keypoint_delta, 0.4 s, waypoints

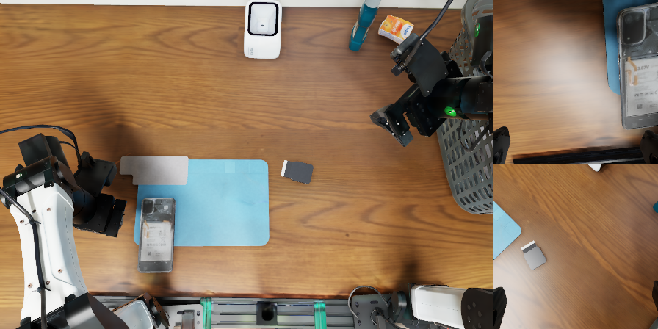R 245 617 312, -41 81 41, 71 0 71, 97. L -290 798 147, 1 100 -1, 98 -1 -19, 84. Camera 919, 0 95 31, 100 0 0

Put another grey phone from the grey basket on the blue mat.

R547466495508508520530494509 L501500500495501502504499499
